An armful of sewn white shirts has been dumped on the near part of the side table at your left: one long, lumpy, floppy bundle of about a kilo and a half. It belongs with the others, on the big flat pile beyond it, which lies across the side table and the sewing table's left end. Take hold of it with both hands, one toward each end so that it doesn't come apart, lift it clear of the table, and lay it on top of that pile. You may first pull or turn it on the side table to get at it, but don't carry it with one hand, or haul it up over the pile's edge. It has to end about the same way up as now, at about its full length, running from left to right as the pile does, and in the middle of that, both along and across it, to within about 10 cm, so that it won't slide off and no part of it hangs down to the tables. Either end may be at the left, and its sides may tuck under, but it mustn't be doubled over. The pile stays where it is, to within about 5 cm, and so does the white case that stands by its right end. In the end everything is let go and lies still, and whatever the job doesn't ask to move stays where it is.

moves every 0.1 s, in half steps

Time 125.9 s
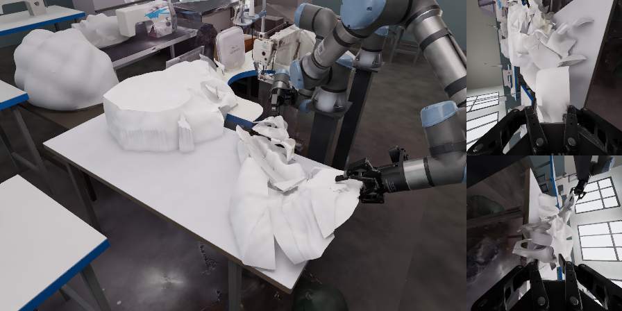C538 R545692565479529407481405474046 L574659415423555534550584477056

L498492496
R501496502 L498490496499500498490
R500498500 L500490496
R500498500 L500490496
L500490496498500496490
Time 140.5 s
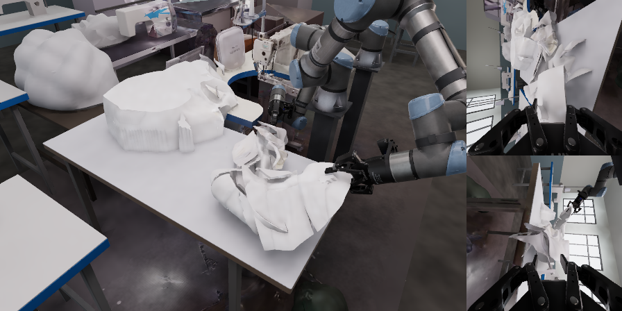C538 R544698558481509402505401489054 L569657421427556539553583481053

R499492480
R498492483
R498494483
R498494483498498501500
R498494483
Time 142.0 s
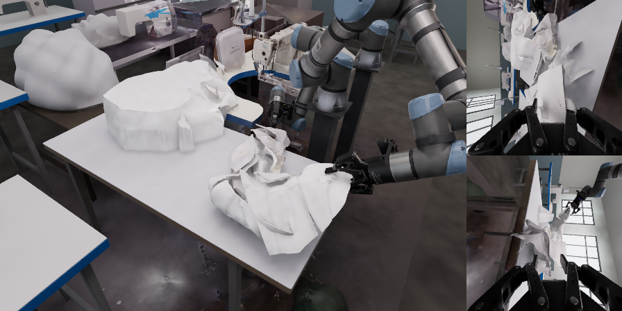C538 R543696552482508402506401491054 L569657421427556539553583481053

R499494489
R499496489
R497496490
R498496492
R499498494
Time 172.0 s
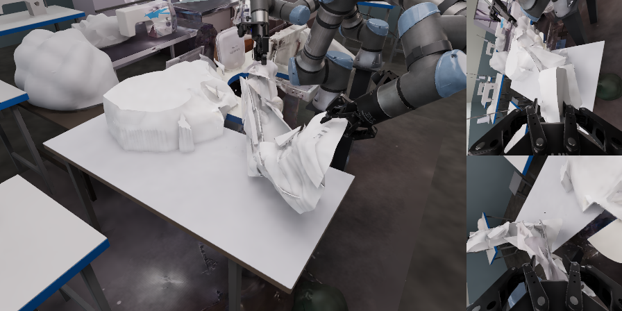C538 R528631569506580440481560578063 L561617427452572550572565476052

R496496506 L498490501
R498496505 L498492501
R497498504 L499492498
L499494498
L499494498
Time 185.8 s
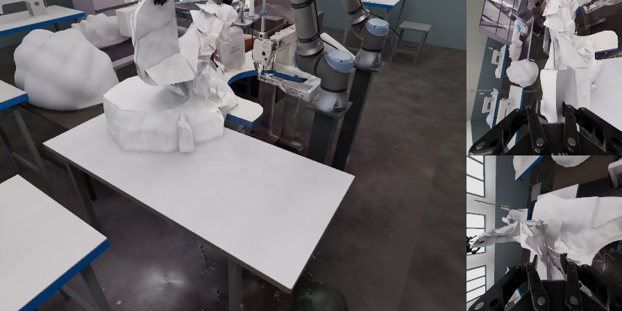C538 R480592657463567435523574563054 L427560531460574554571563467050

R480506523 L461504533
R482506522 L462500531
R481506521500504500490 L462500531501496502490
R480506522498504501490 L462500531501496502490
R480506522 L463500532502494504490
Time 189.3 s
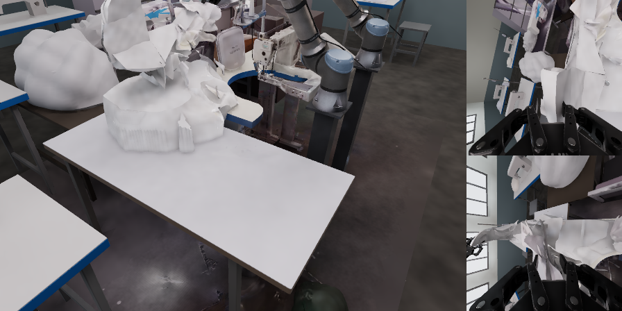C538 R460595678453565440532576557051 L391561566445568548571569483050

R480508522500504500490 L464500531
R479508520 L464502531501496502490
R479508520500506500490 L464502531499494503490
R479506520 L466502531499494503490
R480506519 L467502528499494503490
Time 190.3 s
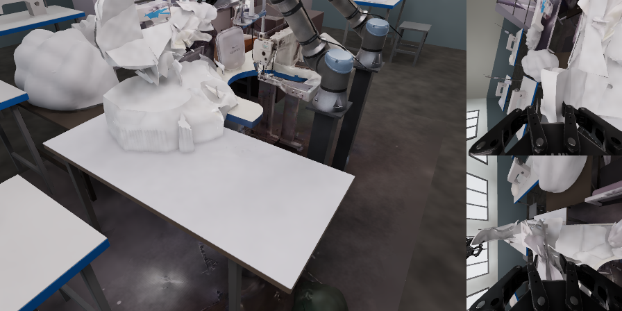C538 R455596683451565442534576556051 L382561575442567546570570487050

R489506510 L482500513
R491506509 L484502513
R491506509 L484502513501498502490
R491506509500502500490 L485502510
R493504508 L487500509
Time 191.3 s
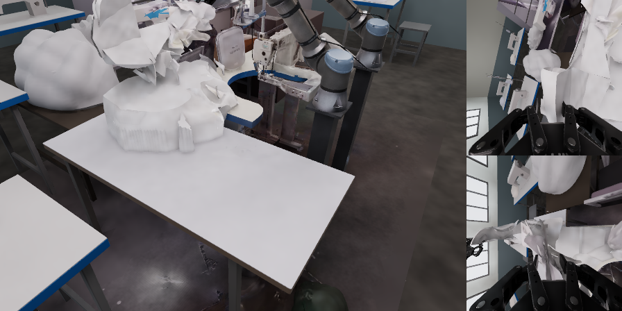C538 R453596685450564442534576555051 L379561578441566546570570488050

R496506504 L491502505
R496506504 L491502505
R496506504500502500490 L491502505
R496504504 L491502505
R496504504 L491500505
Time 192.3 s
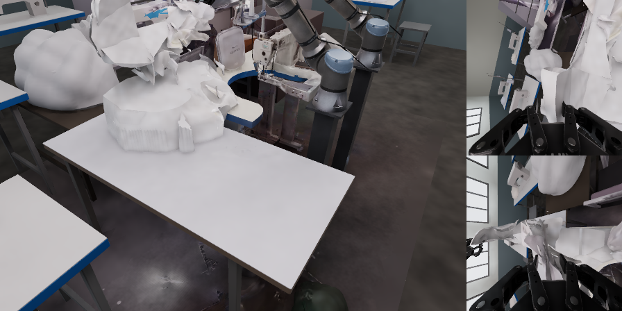C538 R452596686449564443534576555051 L377561580440566545569571489050

R499504503 L496502500
hold
hold
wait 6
R506508495 L509510495
R513516491 L516518492
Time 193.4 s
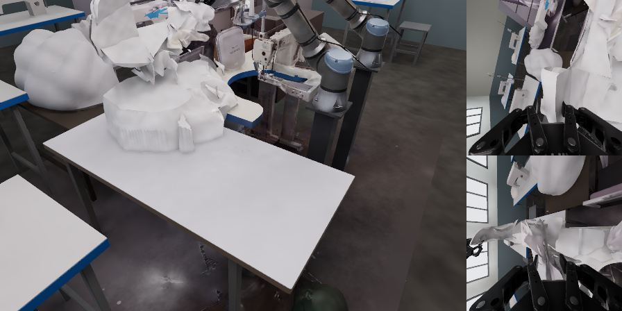C538 R452598686450565443535576555051 L376562580440566545569571489050

R520524486 L522526487
R523518484 L526522485
R526520480498502501490 L528524484
R529522481 L529526483
R529524481 L531528482
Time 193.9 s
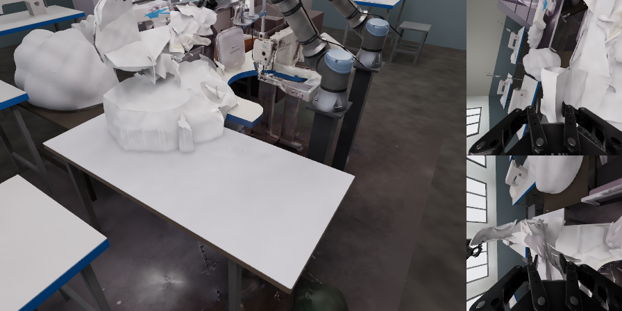C538 R455602684450565443535576555051 L380566578440566545569571489050

R530524480 L531530482
R530526480 L533530481
R530526480 L533532481
R530526480 L533532481
R525520483 L528524484
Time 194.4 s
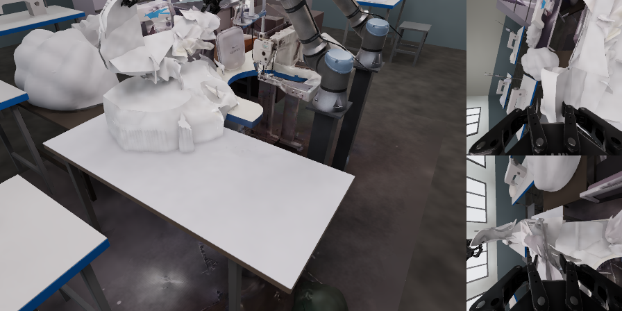C538 R460607682449564443536576554051 L384571575440566545569571489050

R525520483 L528524484
R525520483 L528526484501500502490
R527522482 L529528483
R529524481 L531532482
R529526481 L531534482
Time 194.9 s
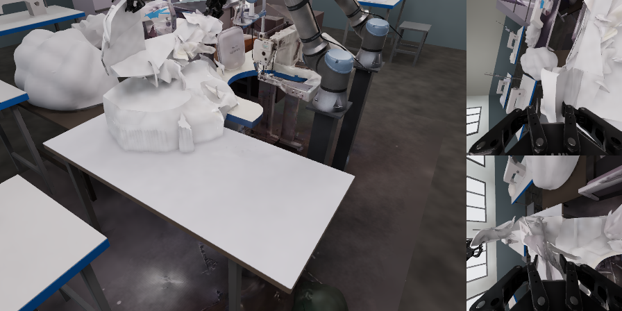C538 R463611679449564443535576554051 L388575572439565545569572489050

R530528480 L533534481501502502490
R530528480 L534534483
R525524483 L527528486
R521520485499498498490 L529526486
R520518486 L528526484501502502490
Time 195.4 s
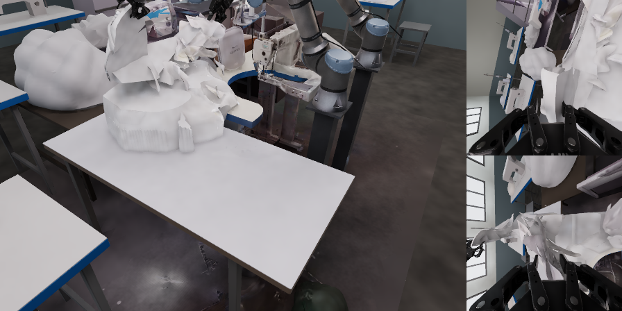C538 R467616677449564443535576554051 L392580570439564546568572489050

R519518488 L531528482500502504490
R519520488500496500490 L533530481
R521520487 L533532481500502504490
R521520487 L535532480500502504490
R521520487498496501490 L535532480500502504490
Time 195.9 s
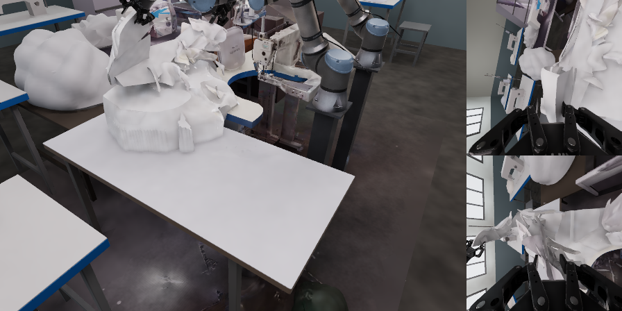C538 R470619676450564442535576555051 L397584567438563546566574488050

R517516489 L528526484
R513514491 L528526484500502504490
R512512492498496501490 L529526483
R510510493 L531526482500502504490
R508510494 L531526482
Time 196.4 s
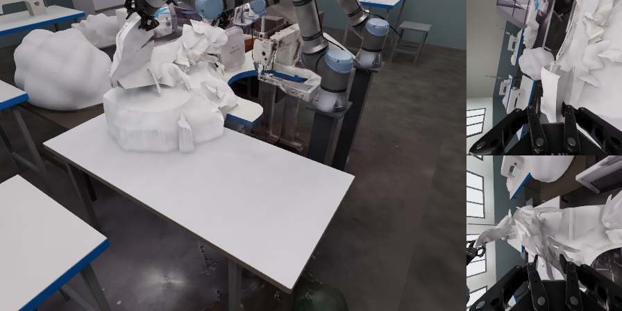C538 R472622675451564441534577555051 L400588565437562547565575488050

R508510494 L529524483500502504490
R509510495500496500490 L528524484
R507508496 L526522485
R507508496 L524520486499502503490
R507506496 L522518487
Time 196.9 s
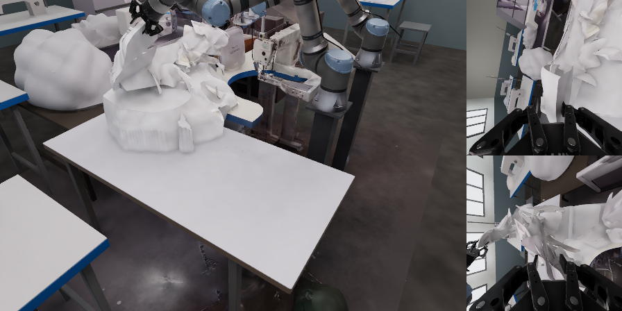C538 R473623674452564440533577555051 L404592562436561547563577487049

R505508497 L521516487
R505506497 L518512491
R504504498 L516512492501502502490
R504504498 L514510493
L514510493
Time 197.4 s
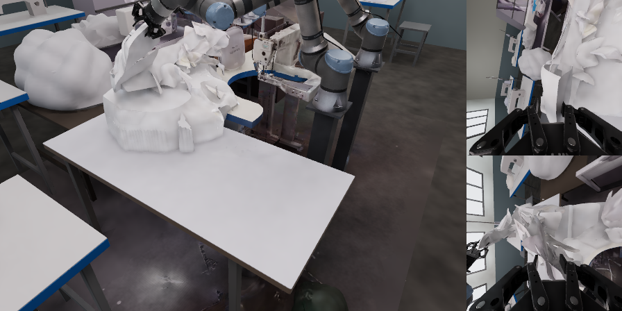C538 R474625674452564440533577555051 L407593561436560548562577486049

R502502499500498500490 L512510494
L512510494
L511508495
R502502499 L511508495
L511506495500502500490
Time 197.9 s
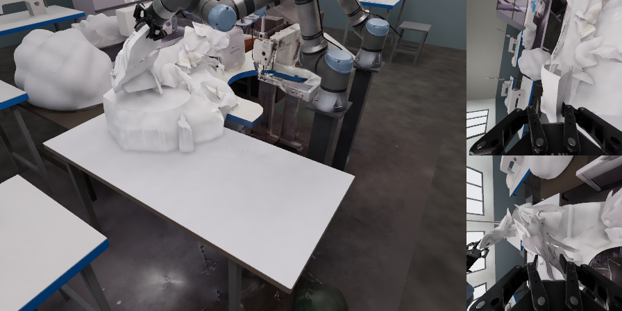C538 R474625674453564439532577556051 L408595560436560548562577486049

L509506495
L510506497
L510506497
R500502500 L510506497501500502490
L510506497
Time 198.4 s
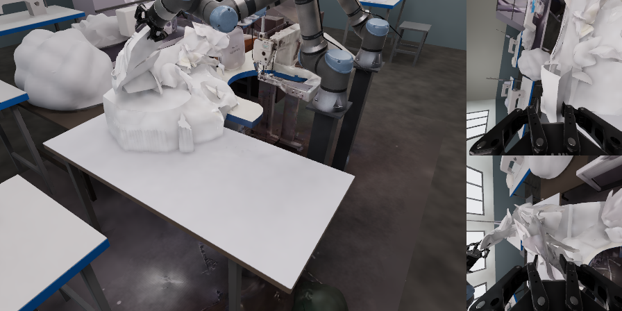C538 R474625674453564439532577556051 L409595560436560548561578485049

L509506495
R500504500 L509506495
R502504499500498500490 L509506495
L509506495
L507504496
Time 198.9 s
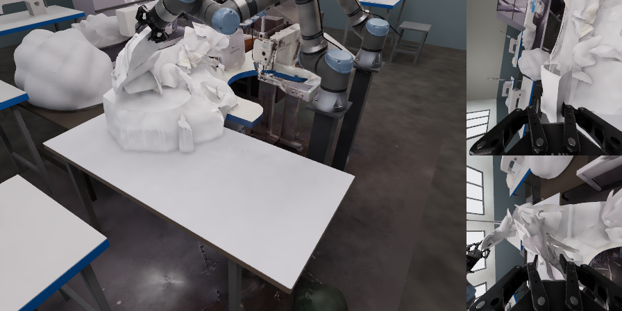C538 R474625674453564439532577556051 L410596559435559548561578486049

L506504499
L504502500
L504502500
L504502500
hold
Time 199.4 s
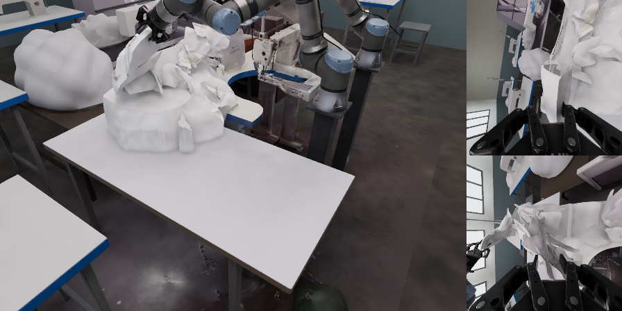C538 R474626674454564439532577556051 L410597559435559548561578486049

hold
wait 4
R500502500 L505508497499502503490
R502504499501498502490 L513516491
R502506499 L519524488498502505490
R502506499 L517522489
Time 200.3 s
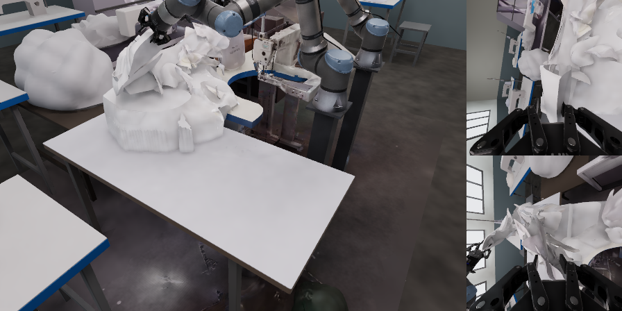C538 R475626674453564439531577556051 L412598558435558549560579485048

R504508498 L519526488
R503508496499496503490 L521528487498502505490
R504510496 L522532487498502505490
R504510496 L526534485499502507490
R504510496501496502490 L526536485499502507490
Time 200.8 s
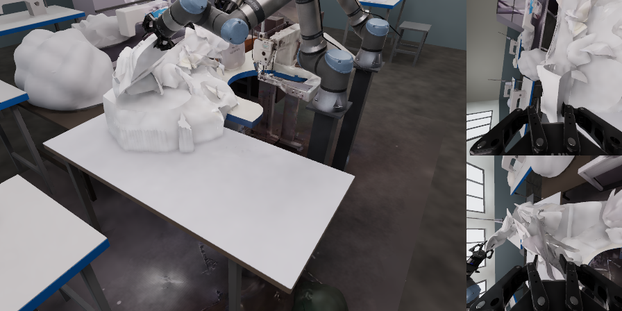C538 R475627674453563438530577556051 L415603556434557549558580484048

R504510496 L528536484499502507490
R504510496 L521530487
R504510496501496502490 L521530487
R504510496 L521532487500502504490
R504510496 L522534487499502507490
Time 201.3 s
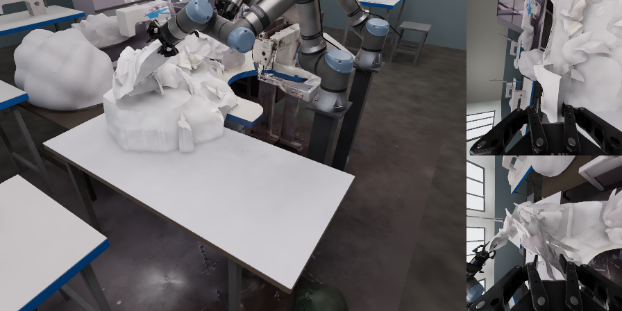C538 R475628674454563438528577557051 L419607554433555550555582484048

R506512495501496502490 L524538486499502507490
R506512495501494502490 L524540486499502507490
R505512493 L524542486499502507490
R504510494 L519534488
R504510496 L517536489
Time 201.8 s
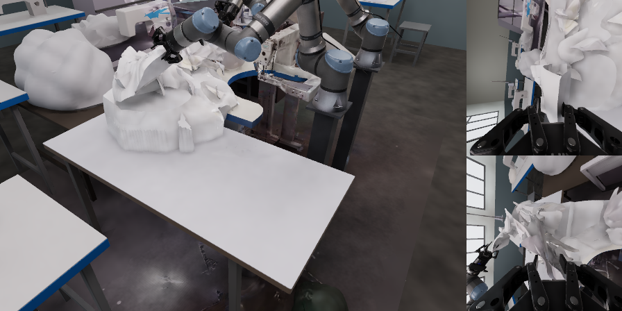C538 R476629673454563437526577558051 L422612552431553550552584483048

R504510496500496500490 L517538489500502504490
R504510496 L519540488500502504490
R506512495501496502490 L521544487501502506490
R506512495 L522546487501502506490
R506512495501496502490 L522546487499502507490
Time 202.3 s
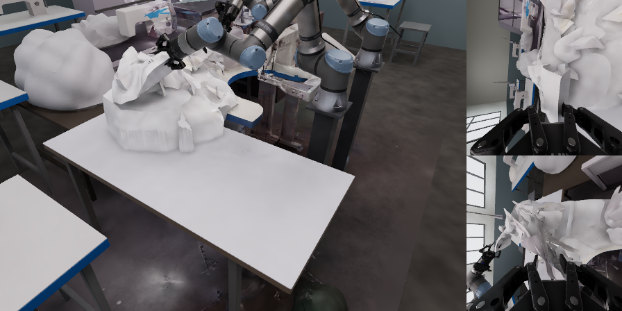C538 R477631673455563437525577559051 L425618550430551551549585482047

R504510496 L517538489
R504510494 L517538489500502504490
R504512494500496500490 L517540489501502506490
R504512494 L517544489501502506490
R506514495500496500490 L519546488501502506490
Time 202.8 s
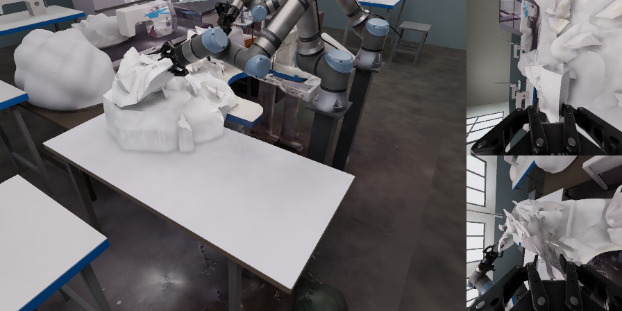C538 R477632672455563436524577559051 L428623549429548552546587482047

R506514495501496502490 L520548490501502506490
R506514495 L520548490500502509490
R504512496 L516538492501502506490
R504512496500496500490 L516538492501502506490
R504512496 L513538491
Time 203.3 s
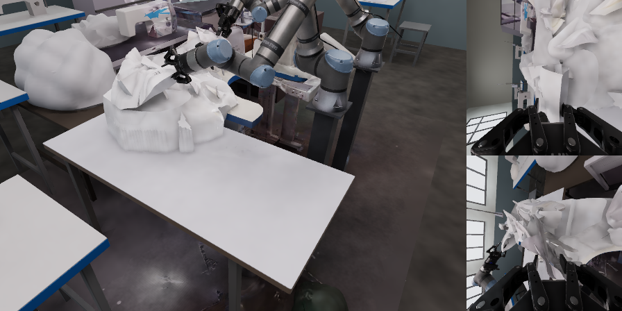C538 R478633672456562436522577560051 L431629548428545552542589481046

R504512496 L513540491500500504490
R504512496500496500490 L513540491500500504490
R504512496 L512538494500500504490
R504512496 L512534494500502504490
R505512497 L511532495
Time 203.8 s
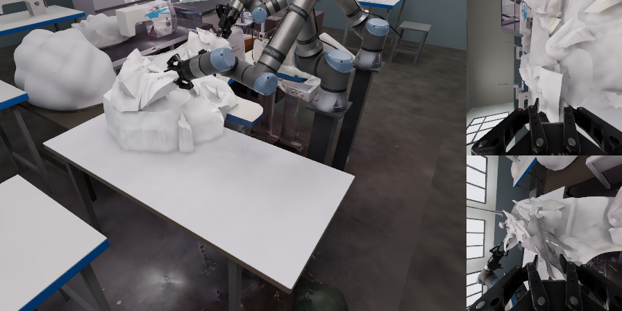C538 R478634671456562435521577560051 L433633547427543553540590481046

R504510498 L511530495500502504490
R504510498502498499490 L508528494
R504510498 L508526494
R504510498 L506522495
R503510496 L506522495501500502490
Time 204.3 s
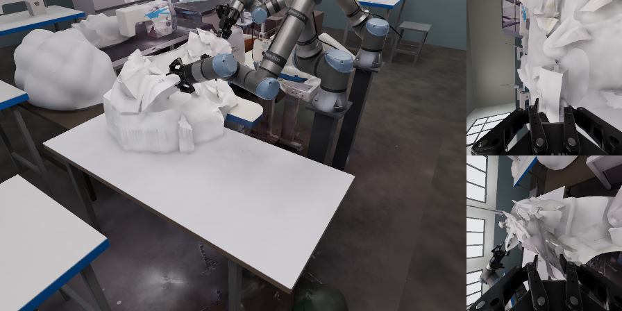C538 R478634671457562435520577560052 L434636546427542553538591481045

R503510496500498500490 L504520496
R503508496 L504520496
R503508496 L504518496
R503508496 L505518497501500502490
R504508498 L504516498
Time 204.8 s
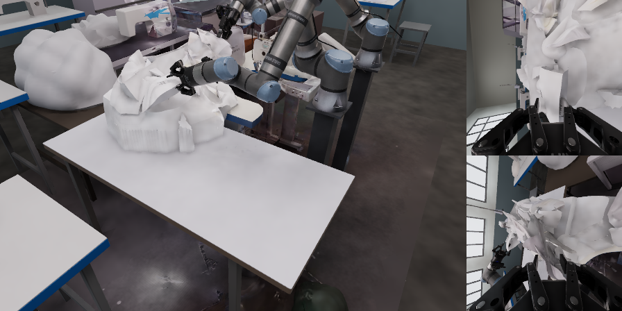C538 R479635671457562435520577560052 L434638545426541554537591481045

R504508498 L504516498
R504508498 L504516498
R502508499 L504516498
R502508499 L503516496
R502508499 L503516496500500500490
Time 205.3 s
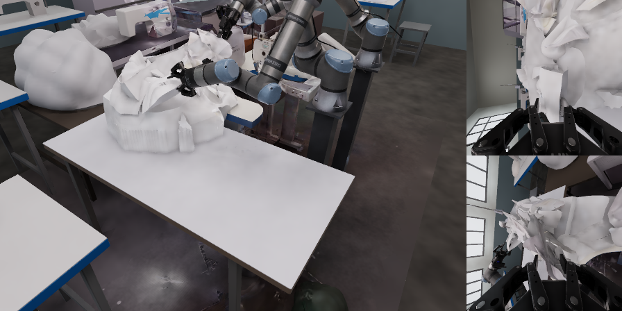C538 R479635671457562434520577560052 L435639545426540554536591481045

R502508499502498499490 L503516496
R502508499 L503516496
R502508499 L504516498
R504508498 L504516498500500500490
R502508499 L504516498
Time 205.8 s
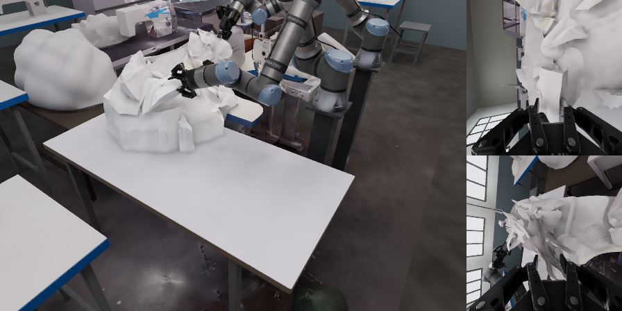C538 R479635671457562434519577561052 L435640545426540554535592481045

R502508499 L504514498
R501506497 L501512497
R501506497 L501512497
R501506497 L501510497
R501506497 L501510497
R501506497 L501508497
R501506497 L502508499
R501506497 L502508499
R501506497 L501520497501498502490
R501506497 L499532498502498504490
R501506497 L499536498503496505490
